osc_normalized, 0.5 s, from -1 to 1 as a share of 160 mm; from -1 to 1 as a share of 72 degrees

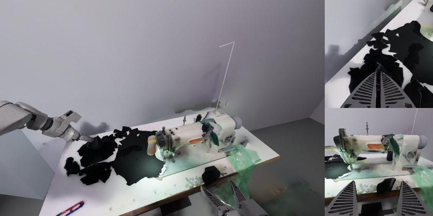R 328 -200 104, 92 17 -35, 19 -98 0, 118. L 581 438 105, 44 -31 -84, -57 -82 0, 8. Base. Camera 49 23 667, 84 1 -54, 1 -100 0

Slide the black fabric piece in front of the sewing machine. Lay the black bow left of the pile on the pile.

[0.000, 0.000, 0.000, 0.000, 0.000, 0.000, -1.00, 0.155, 0.209, -0.264, -0.001, -0.005, 0.001, 1.00, 0.000, 0.000, 0.000]
